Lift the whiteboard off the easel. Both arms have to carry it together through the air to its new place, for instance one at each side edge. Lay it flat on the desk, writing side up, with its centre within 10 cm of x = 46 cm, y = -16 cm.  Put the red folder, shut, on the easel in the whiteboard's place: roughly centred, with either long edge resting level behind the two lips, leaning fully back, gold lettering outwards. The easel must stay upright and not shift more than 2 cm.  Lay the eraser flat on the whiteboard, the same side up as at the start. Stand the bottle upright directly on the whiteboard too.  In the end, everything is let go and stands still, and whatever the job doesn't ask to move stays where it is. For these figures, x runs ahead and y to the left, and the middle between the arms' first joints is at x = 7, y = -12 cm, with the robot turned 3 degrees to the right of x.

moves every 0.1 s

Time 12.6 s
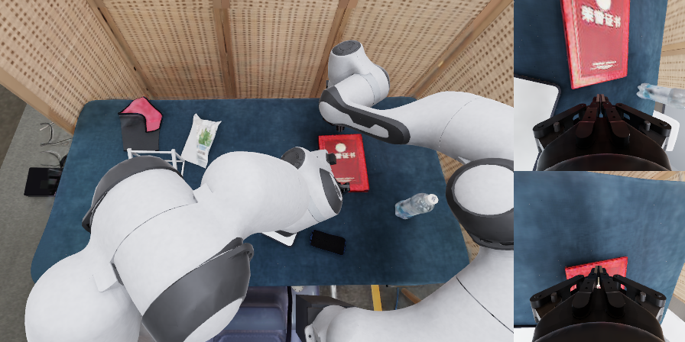C568 R576702372527596489596473496001e591594272 L567703308556583501582444496001e472574257

R513513525501498491499 L528504501505492499499
R507508515500498495499 L517502501502495499499
R505505510500499496499 L510501501501497499499
R502503504 L503500502
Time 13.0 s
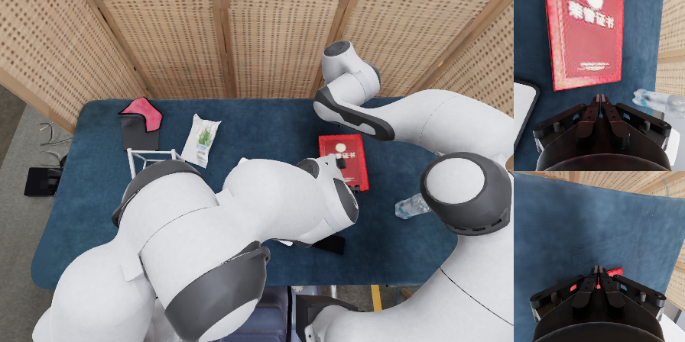C568 R579704377533594490594466498001e587599276 L573705308557582507582443499001e477578258

R501502503
hold
hold
hold
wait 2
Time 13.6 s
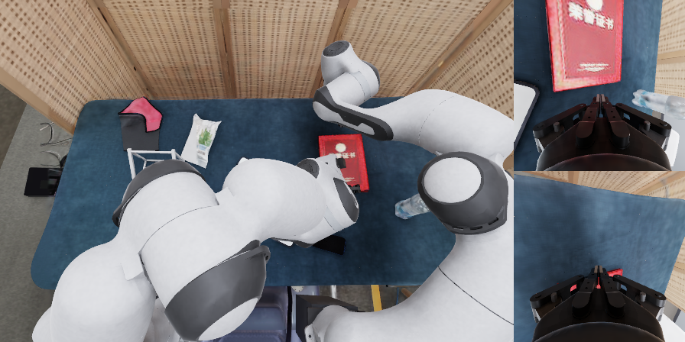C568 R579705378534594490594466498001e586600277 L573704308557582508582443499001e477578258

hold
hold
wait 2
R500508498 L500508501
R500515496 L500515502
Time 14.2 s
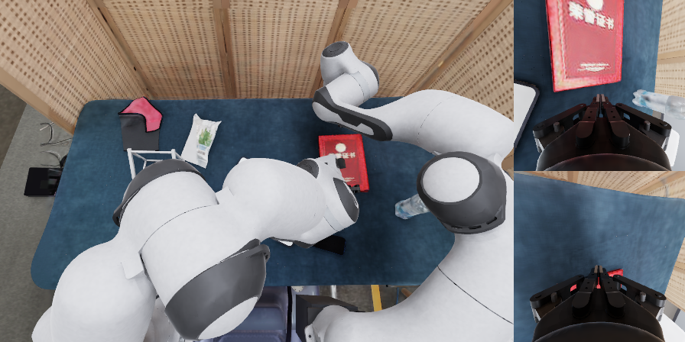C568 R579706377534593490594466498001e586600277 L573706308557582507582443499001e477579259

R500518496 L500519503
R500515497 L501515504
R500508499 L502508502
R499506499 L501506501
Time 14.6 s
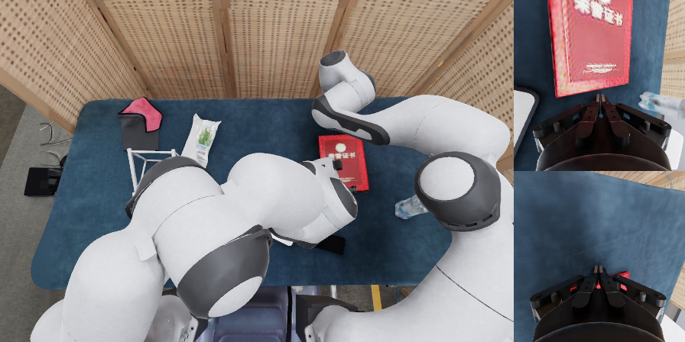C568 R579712376534593490594466498001e587602278 L573711309557582507582443499001e478583262

R499505499 L501506501
R500504499 L500505502
R500504499 L501503501
R500500500 L500500500
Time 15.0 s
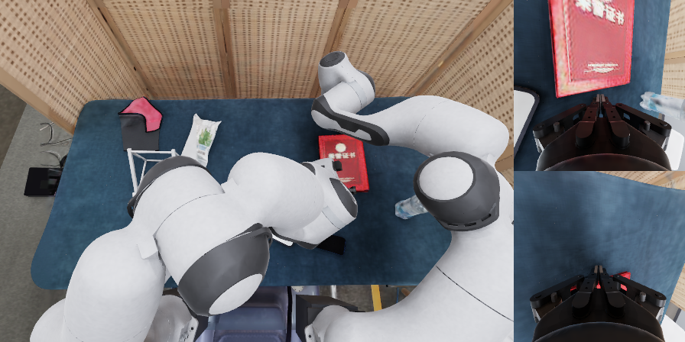C568 R579712376534593490594465498001e587603278 L573712309557582507582443499001e478584263

hold
hold
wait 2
R500499499 L500500499
R500498497 L500499500
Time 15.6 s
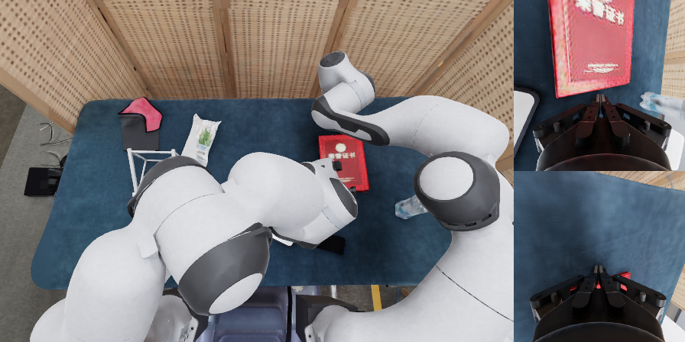C568 R579712376534593490594465498001e587602277 L573712309557582508582443499001e478584263

R500498492 L500498502
R499498489 L500498505
R499499487 L500499507
R499500488 L500500507
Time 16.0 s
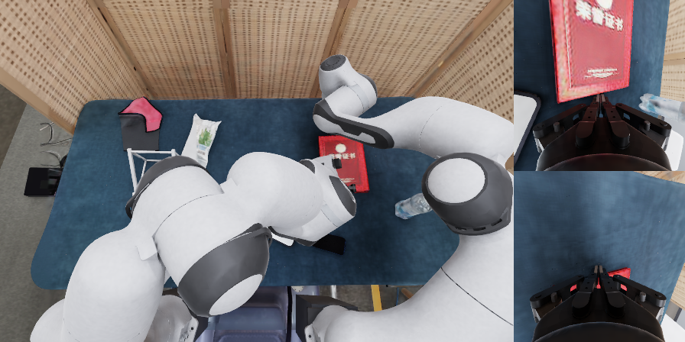C568 R579712373534594491594466498001e588599276 L573711311557582507582443499001e478583262

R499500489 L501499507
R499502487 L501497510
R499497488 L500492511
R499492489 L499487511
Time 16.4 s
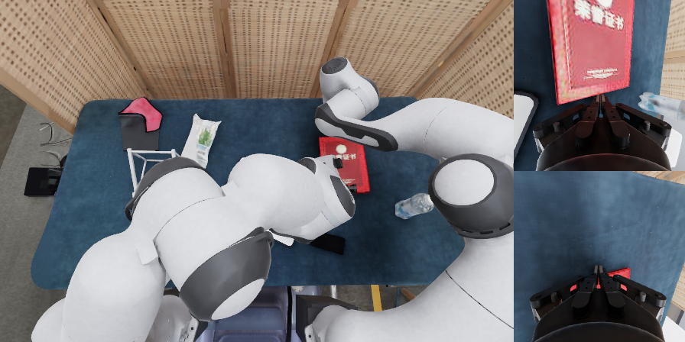C568 R579711372534594493594466498001e589597274 L573710310557582506582443499001e478582261

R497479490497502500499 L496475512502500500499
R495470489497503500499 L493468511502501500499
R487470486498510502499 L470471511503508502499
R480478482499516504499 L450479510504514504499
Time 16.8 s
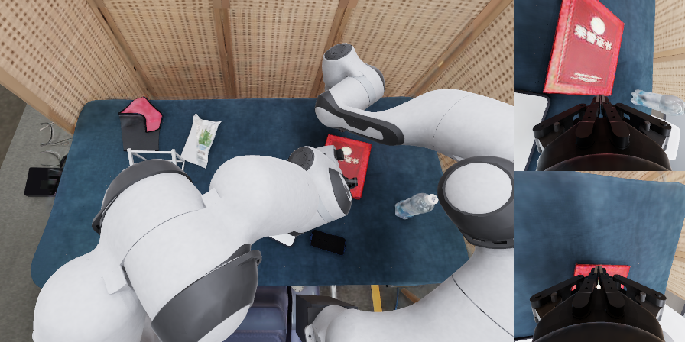C568 R576700369532594489594467489001e588591272 L566699313556582505582444490001e472573256

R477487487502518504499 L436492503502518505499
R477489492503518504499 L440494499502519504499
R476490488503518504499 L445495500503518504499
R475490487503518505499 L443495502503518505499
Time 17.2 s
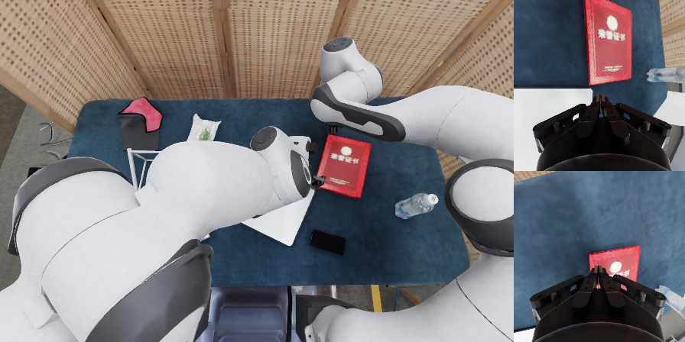C568 R566696365522596486589474462001e587587269 L541697314551586494580450466001e460564253

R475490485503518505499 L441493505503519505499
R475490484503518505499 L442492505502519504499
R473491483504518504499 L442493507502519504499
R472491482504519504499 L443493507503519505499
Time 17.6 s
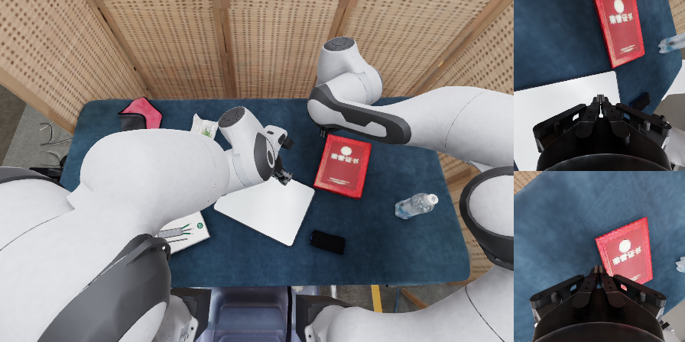C568 R555692359512598486576482438001e587582265 L517694317543589485570457443001e451559250

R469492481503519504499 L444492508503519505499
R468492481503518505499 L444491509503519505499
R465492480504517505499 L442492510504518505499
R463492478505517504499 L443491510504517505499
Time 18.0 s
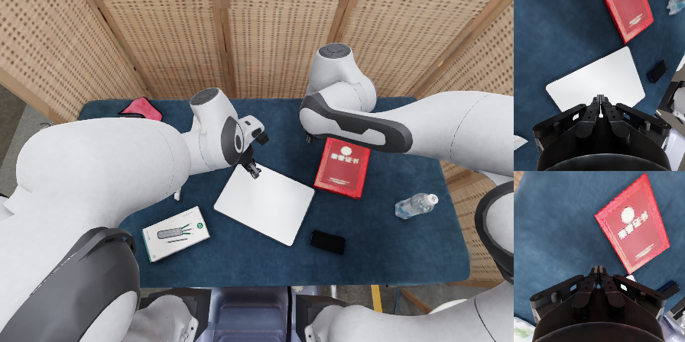C568 R541689352502599490558490419001e585575260 L493690321532593480554465423001e445556247

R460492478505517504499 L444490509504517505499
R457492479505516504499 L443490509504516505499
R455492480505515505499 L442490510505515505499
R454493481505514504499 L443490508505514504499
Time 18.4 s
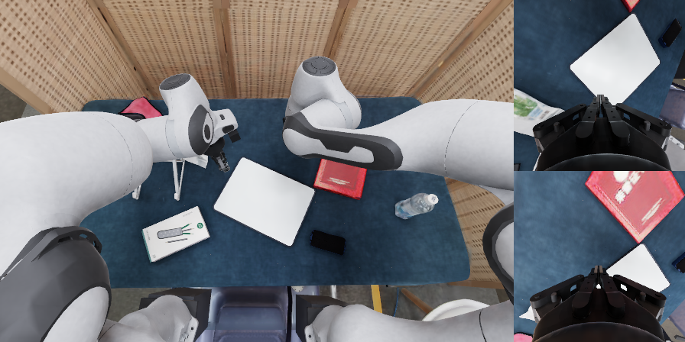C568 R523686344495600497537499407001e580568255 L470686325521596481536474410001e439554243

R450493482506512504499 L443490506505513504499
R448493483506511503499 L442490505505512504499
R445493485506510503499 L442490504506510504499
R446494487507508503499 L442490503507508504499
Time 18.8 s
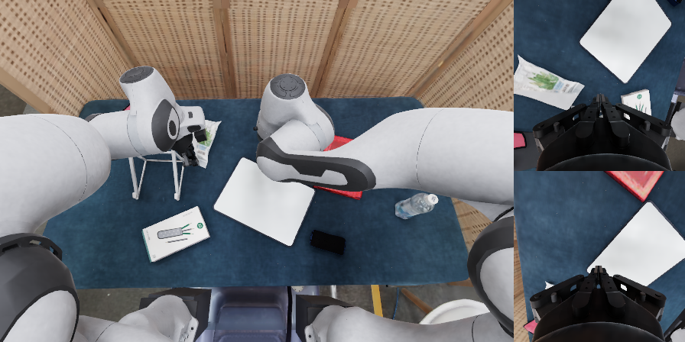C568 R501683337490599507522509403001e571563252 L446682328514598487522484404001e434552238

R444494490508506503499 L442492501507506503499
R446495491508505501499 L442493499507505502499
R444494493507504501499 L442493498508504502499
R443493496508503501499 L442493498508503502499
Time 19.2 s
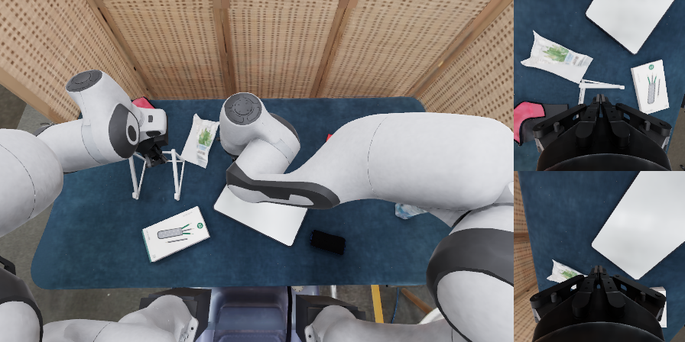C568 R478680333487597519515520403001e559562252 L422678328510599497516495401001e429550232

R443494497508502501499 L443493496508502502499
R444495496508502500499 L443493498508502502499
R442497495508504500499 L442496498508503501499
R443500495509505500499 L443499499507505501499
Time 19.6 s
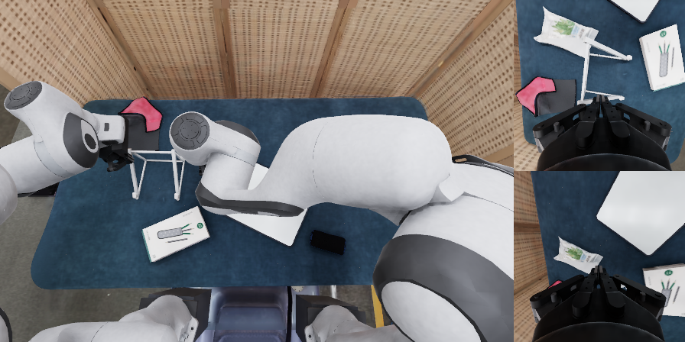C568 R454678330487594530511532406001e547564255 L397676326508599508512507401001e425550229

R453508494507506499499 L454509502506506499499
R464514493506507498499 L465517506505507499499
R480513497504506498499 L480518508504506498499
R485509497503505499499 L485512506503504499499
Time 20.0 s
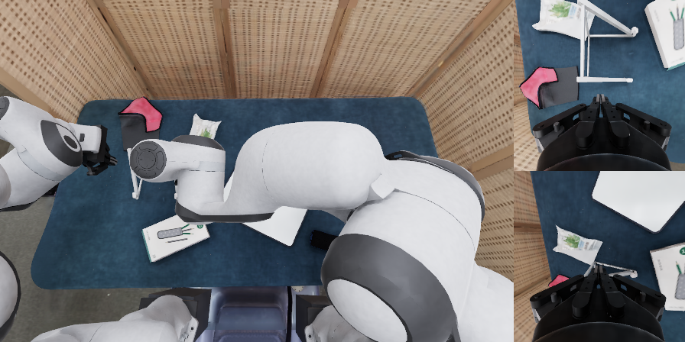C568 R441683327492592538503538408001e537568257 L384682328511598514504514401001e423551235

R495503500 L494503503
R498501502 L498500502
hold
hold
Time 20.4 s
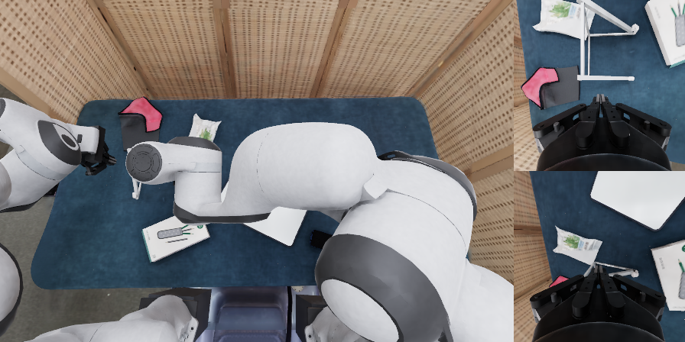C568 R440683327493592538502539408001e536569257 L384682328511598515503515401001e423552235

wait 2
R510492505499495500499 L508493498498496500499
R521485510497492500499 L517485494496492500499
R548483515493491500499 L539482492494491500499
R565488514491490500499 L553486492492491500499
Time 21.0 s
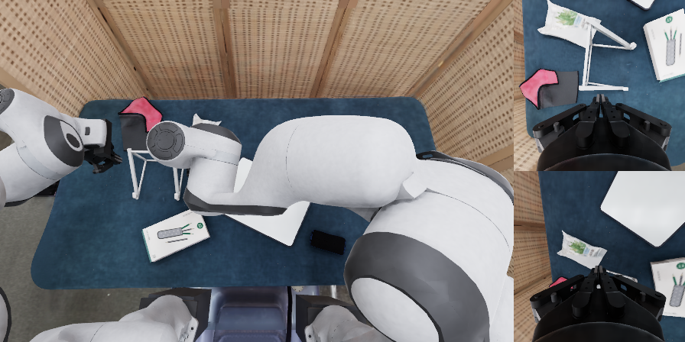C568 R453679332490594532512533407001e544566256 L394677326511599510514508401001e424550230

R572497510490492500499 L562498496491493500499
R572501508491495500499 L561504500491495500499
R568504505490495499499 L558506500491496499499
R569503507491495499499 L558505500490497499499
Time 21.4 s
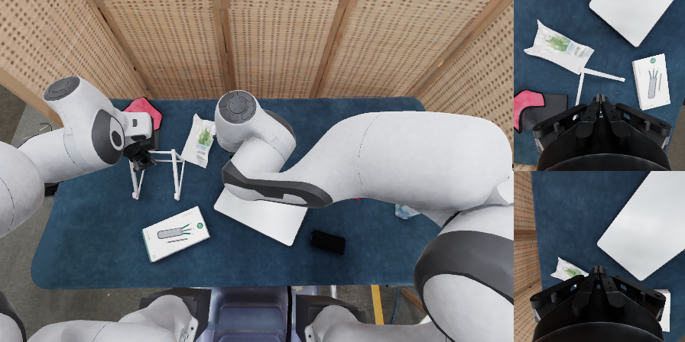C568 R483679337488598519520521404001e560562252 L420678325511599497521495402001e428550230

R570503510491495498499 L559504500491496499499
R568504511491494498499 L560505499491494498499
R564504513491492497499 L560507496492492497499
R563503518491490497499 L560508494492490497499
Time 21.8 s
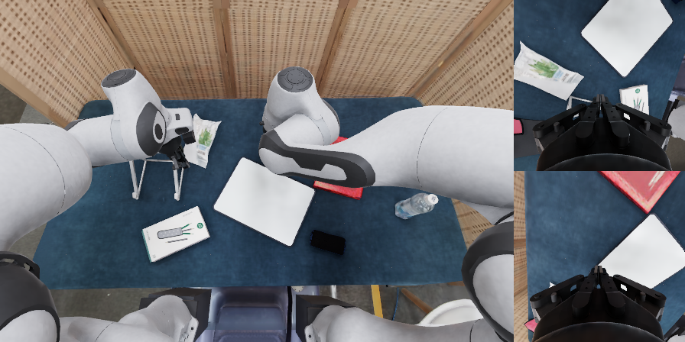C568 R512681342492599506530508405001e572563251 L445681324515598486530482406001e433551235

R558504521492488497499 L561508492493488496499
R554504522492486497499 L563508489493487496499
R549504524493484496499 L564508488494485495499
R546504525493483495499 L564508488494483495499
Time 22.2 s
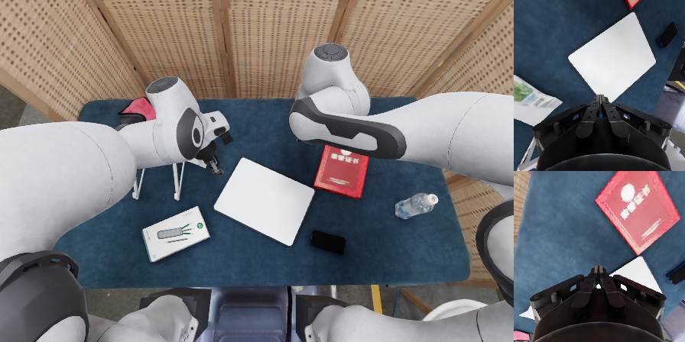C568 R535683352497600494550497413001e580569256 L472684319525595480547470417001e438552239

R534503522495485496499 L554507490496485496499
R524503518496488496499 L542506491497488497499
R514502512498491497499 L527503495498491498499
R510501508498494498499 L519502496499494498499
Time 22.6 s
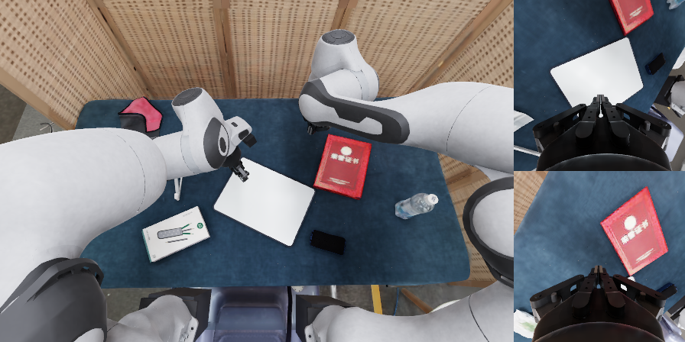C568 R544684358503599490563490423001e583575261 L488686316532593481559465427001e441553240

R505501503499497500499 L508502499
R502500501 L502501499
hold
hold
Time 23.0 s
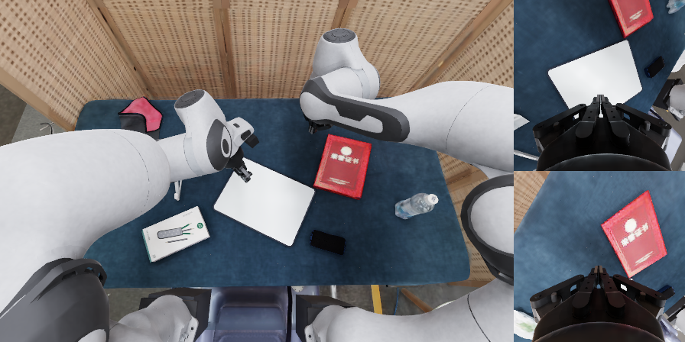C568 R545685359503599489564490424001e583576262 L489686316533593481560464428001e442553240

hold
hold
R509502502499497499499 L513501498499497499499
R517504505498494498499 L527503496498494498499
R531508510496490496499 L551507494497490497499
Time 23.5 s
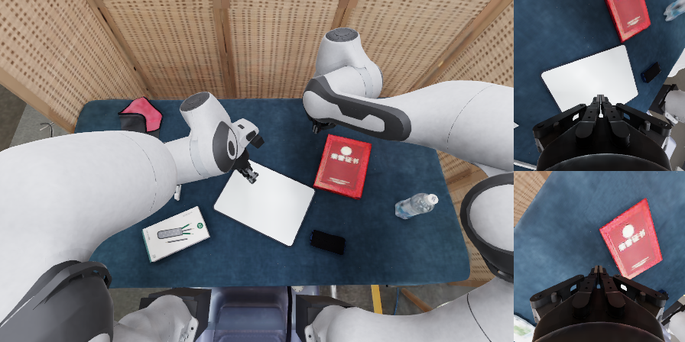C568 R550685360506599488569487428001e584577263 L497687314536592481563462433001e443554241

R537510514495486495499 L564510494496487496499
R540511515495485495499 L570510494496486495499
R539510515495486495499 L568509494496487495499
R539512514495486495499 L566509494495487495499
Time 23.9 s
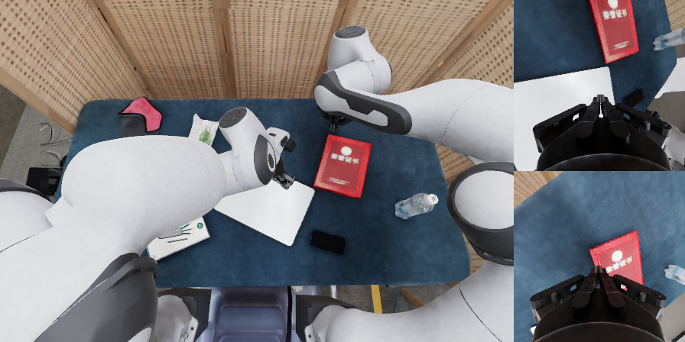C568 R567690365516597483581477446001e585584268 L524691311545588483572453449001e452558247

R539513515495486495499 L566510494495486495499
R538517514496487495499 L566514495496487495499
R537519513496488495499 L566517494497487495499
R528522511497491497499 L556520496497489496499
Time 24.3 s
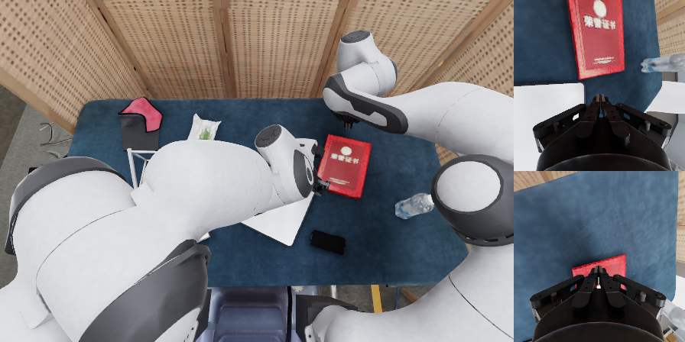C568 R582697370526595481587469463001e586592273 L551697308553584487577446466001e462566254

R521522509497494498499 L546522497498492497499
R515517506498496498499 L531518499498495498499
R511512505499497498499 L525514500498496498499
R506506503 L515508500
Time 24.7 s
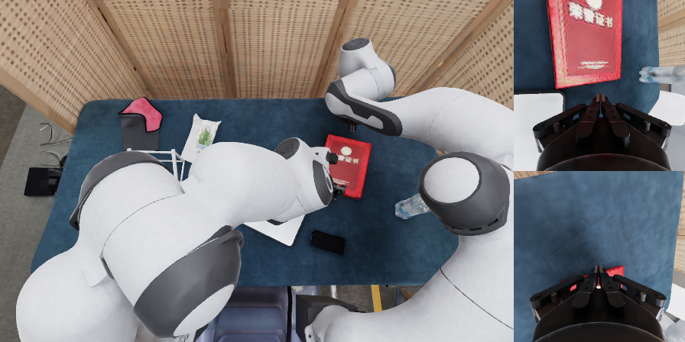C568 R588704372529594480589466469001e587597275 L563704307556582489578443473001e469573259

R504504502500498500499 L509504500
R502503501 L504501500
R500501501 L502500500
hold
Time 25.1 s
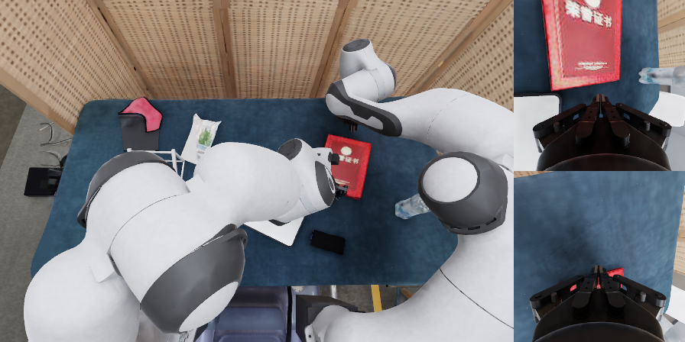C568 R589705373529594481589466470001e587598276 L564704307557582489578443473001e470575260

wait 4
R500508499 L502508502
R499516497 L502515503
R499519496 L502518503
R499515497 L501513503
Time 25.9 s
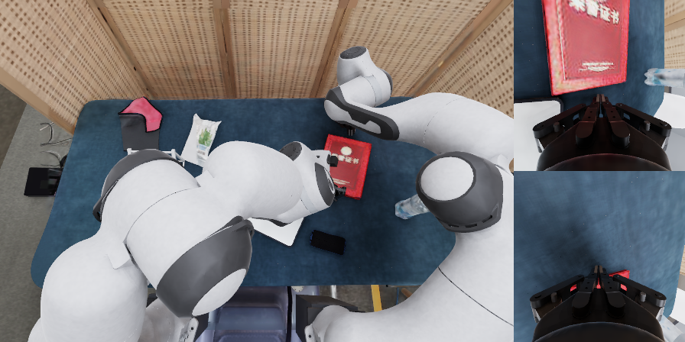C568 R588710372529594481589466470001e587600276 L565710308556582489578443474001e472578263

R500507499 L501506502
R500505499 L501504502
R500505499 L501504501
R500504499 L501503501
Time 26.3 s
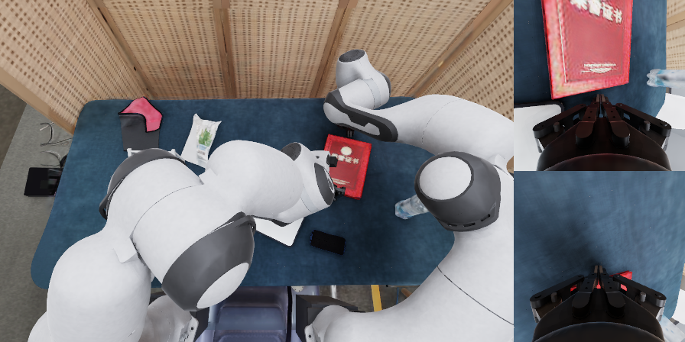C568 R588712371529594481589466470001e587601277 L565712308557582489578443474001e472580264

R500502500
R500502500
R500502500
R500502500
R500502500
R500502500
R500502500
R500502500
R500502500
R500502500
R500500499 L500500501
R499498497 L500498501
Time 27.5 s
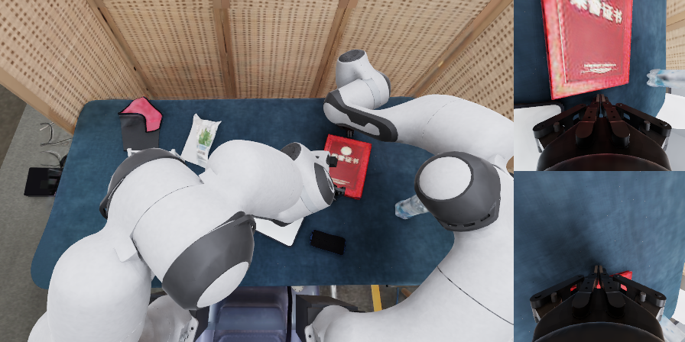C568 R588712371529594481589466470001e587601276 L565712308557582489578443474001e472580264

R498498493 L501498503
R497498490 L501498505
R497499489 L501498507
R497500489 L502498507
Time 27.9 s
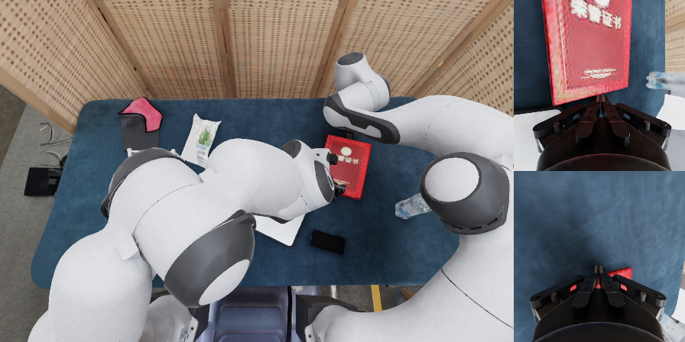C568 R587712369530594481589466470001e588598275 L566712310557581489577442474001e472581264

R497500489 L502497507
R496501486 L503497510
R495501487 L502497511
R495502487497501500499 L502497511
